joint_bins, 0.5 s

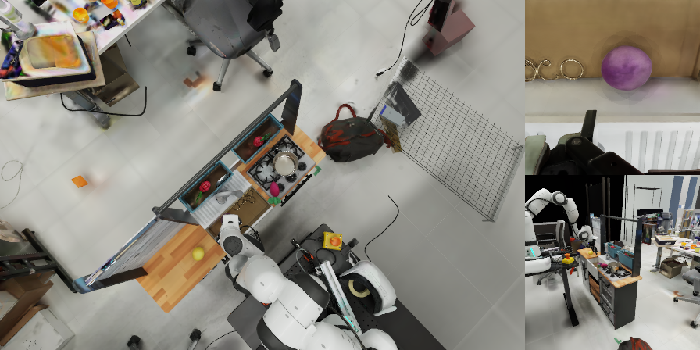R joints 8 50 -2 -115 -10 180 13, 626 73 80, 26 1 -97, -5 100 -1, 86. Camera 509 -46 1499, 14 -12 -98, -66 -75 0

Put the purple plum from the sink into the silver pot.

122 132 129 131 127 130 124 243
